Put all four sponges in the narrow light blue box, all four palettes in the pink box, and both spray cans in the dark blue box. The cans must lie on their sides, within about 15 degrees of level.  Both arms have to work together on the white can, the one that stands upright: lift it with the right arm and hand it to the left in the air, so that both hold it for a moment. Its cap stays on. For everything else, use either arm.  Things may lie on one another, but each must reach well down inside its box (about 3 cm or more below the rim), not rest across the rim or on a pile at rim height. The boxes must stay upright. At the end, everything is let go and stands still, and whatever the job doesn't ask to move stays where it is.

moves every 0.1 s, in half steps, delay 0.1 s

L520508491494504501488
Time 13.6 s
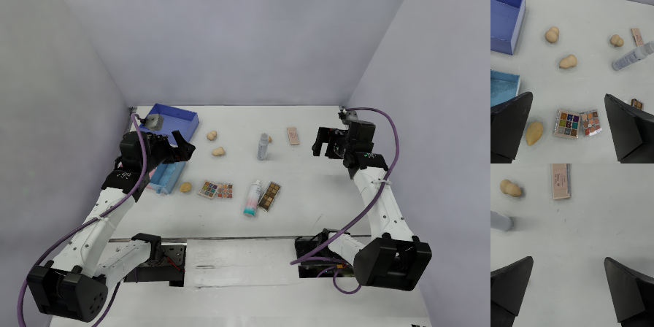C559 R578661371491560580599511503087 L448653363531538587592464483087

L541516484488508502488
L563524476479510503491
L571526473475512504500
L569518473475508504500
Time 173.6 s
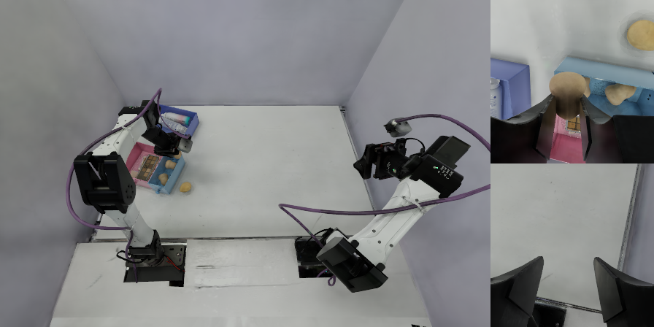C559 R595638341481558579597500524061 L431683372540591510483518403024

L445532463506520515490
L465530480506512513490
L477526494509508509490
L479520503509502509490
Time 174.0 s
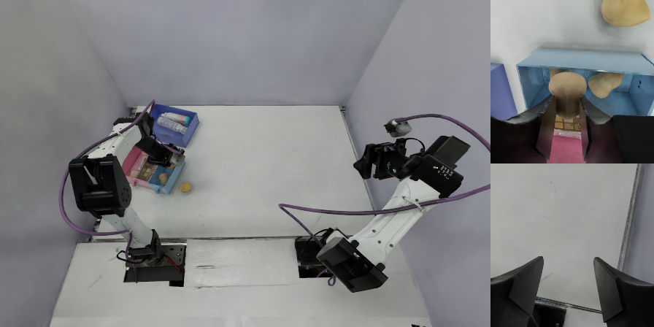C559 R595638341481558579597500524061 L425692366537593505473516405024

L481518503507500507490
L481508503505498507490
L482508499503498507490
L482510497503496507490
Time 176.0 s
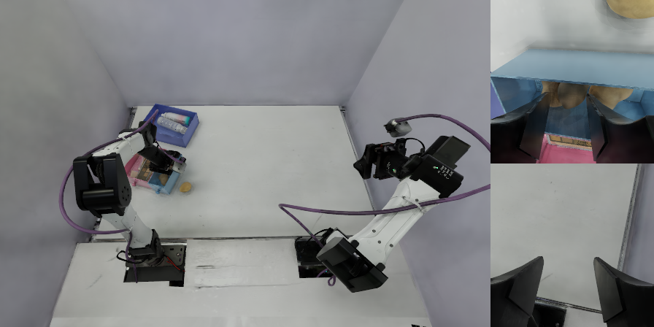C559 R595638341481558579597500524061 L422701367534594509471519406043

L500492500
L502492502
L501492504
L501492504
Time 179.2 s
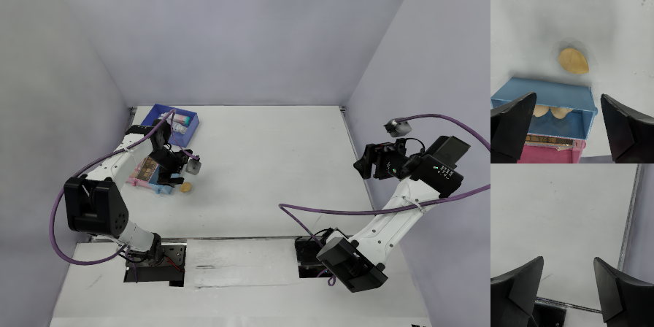C559 R595638341481558579597500524061 L440686348536593498487503401078

L514542490495500493500
L511538494497500493500
L511536494497502493500
L510538489495502495500
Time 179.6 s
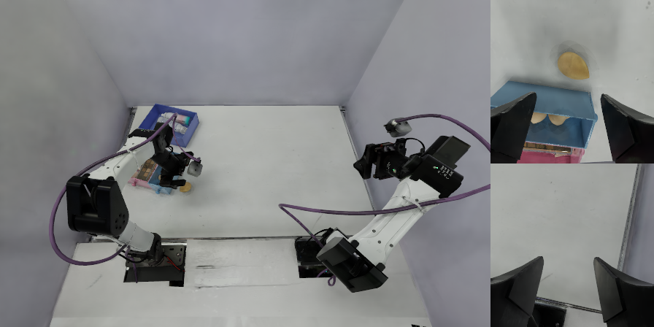C559 R595638341481558579597500524061 L440690348537593499488503401078

L510538489495502495500
L510540489495502495500
L510538489493502495500
L510532489493502495500
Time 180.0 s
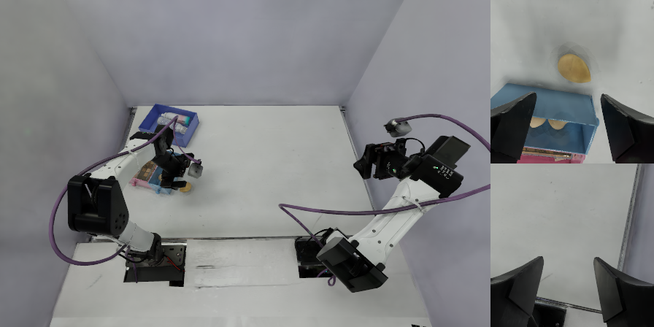C559 R595638341481558579597500524061 L440692348537593500488504401078

L510528487493502495500
L508526485492502497500
L509526483490502496500
L509526483490502496500
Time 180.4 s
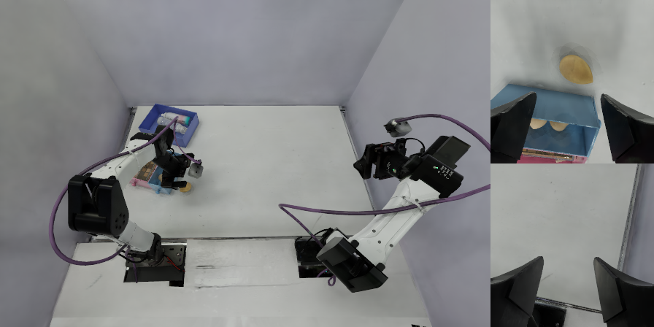C559 R595638341481558579597500524061 L441693348537593500488505401078

L508522487492502497500
L506514491494500497500
L505506497
hold
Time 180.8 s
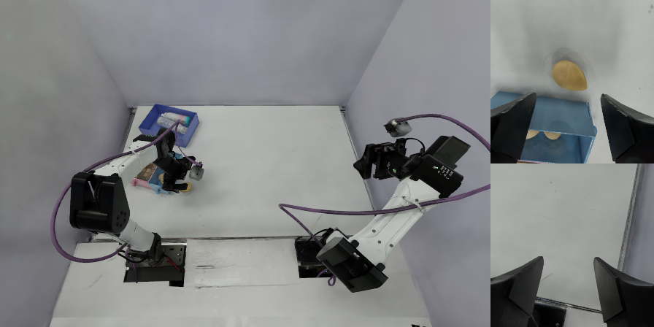C559 R595638341481558579597500524061 L441696346538592497487502401078

hold
hold
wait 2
L500518498
L502538498
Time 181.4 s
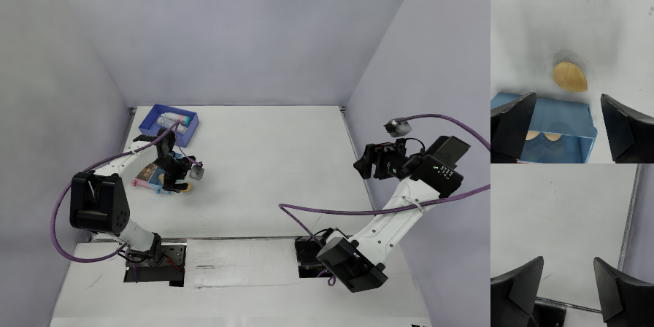C559 R595638341481558579597500524061 L442696347539592497488502401078

L502552500
L501550506
L500534512
L502524514506500499500
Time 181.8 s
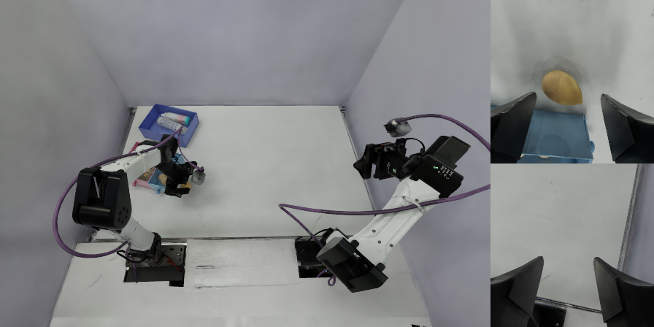C559 R595638341481558579597500524061 L442703345538592494488499401078

L500520514506500501500
L500520512
L499514508
L499514508
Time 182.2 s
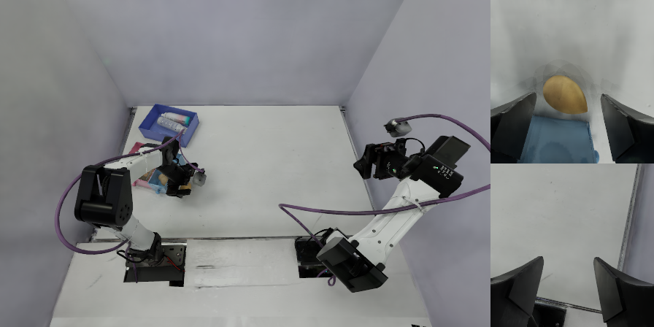C559 R595638341481558579597500524061 L442707346539592495488500401078

L499514506
L499518506
L497516504
L497508506502500500460
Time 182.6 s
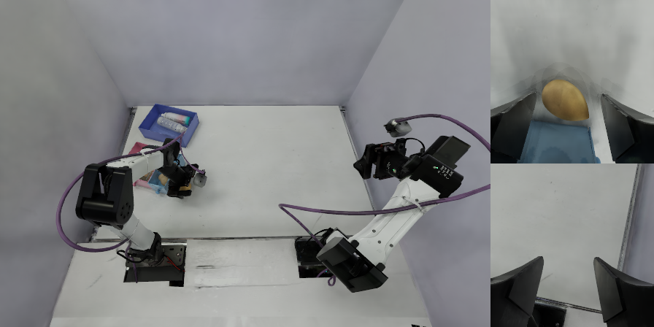C559 R595638341481558579597500524061 L442709346539592495488500401078

L497502506502500500460
L497500506502500500460
L497500504502500500460
L497502504502500500460
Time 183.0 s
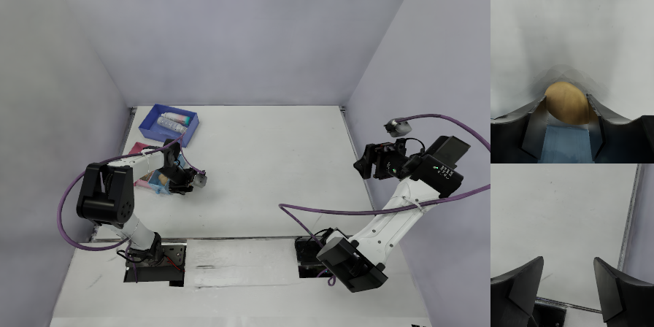C559 R595638341481558579597500524061 L442710346539592496488501401041

L497502504502500500460
L498502502502500500460
hold
hold
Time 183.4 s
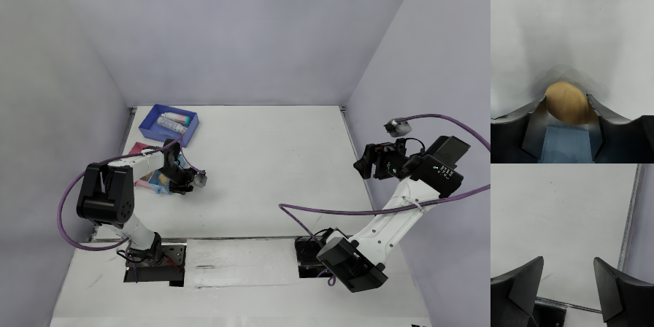C559 R595638341481558579597500524061 L442710346539592496488501401041

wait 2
L500470500
L500442500
L500404502
L499370508
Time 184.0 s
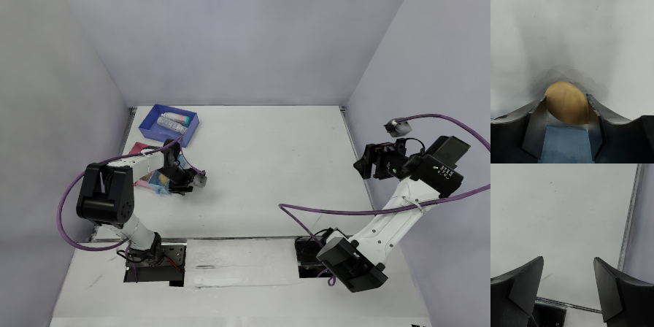C559 R595638341481558579597500524061 L442709346539592495488500401040

L482358513508504501490
L466366509508508503490
L442406509509512506490
L423438514513516508490
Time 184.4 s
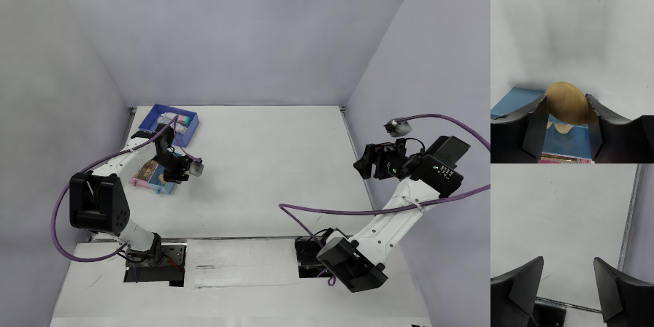C559 R595638341481558579597500524061 L441690350539592501486506401040

L413464522516520511490
L410472532522524512490
L419492539522524512490
L431510535520522513490
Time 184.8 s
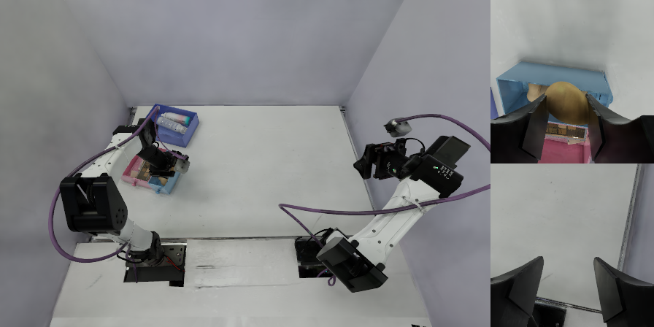C559 R595638341481558579597500524061 L429686353538592505481512403040

L453516529514518512490
L470522521511514510490
L480530513507508507490
L483528505503504507490
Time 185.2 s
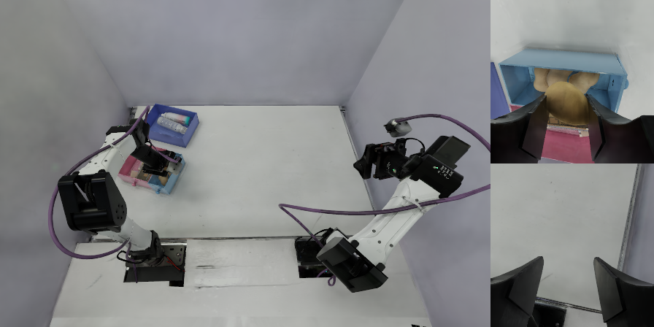C559 R595638341481558579597500524061 L424688357537593507474518405040

L483528505503502507490
L483522507503502507490
L483522507503500507490
L483516505501500506490
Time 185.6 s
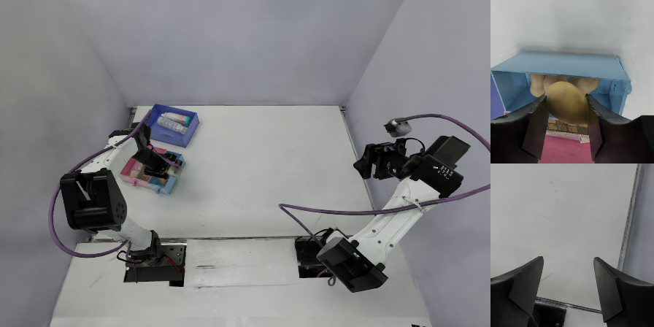C559 R595638341481558579597500524061 L424692357537593507473518406040

L485516504501500506490
L483516503501500506490
L484522501501500506490
L484520501501500506490
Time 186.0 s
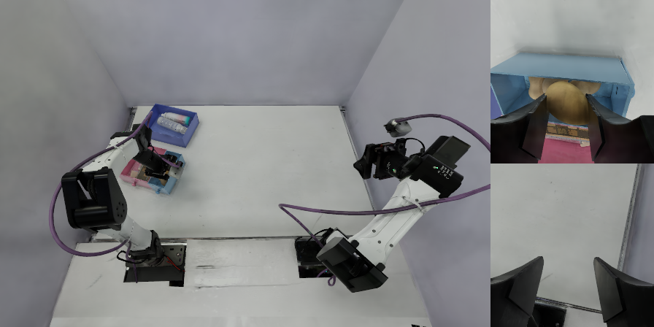C559 R595638341481558579597500524061 L424695357537593508473519406040

L485514504501500506521
L485506504501500506521
L485504504501500506520
L486504502499500506500
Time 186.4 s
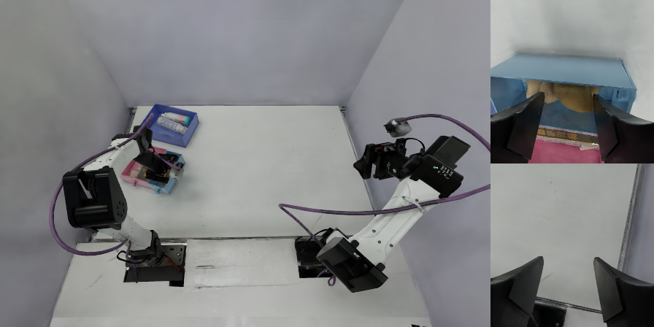C559 R595638341481558579597500524061 L424696357537593508473519406059

L486504502499500506500
L486502500
L490500500
L494498501
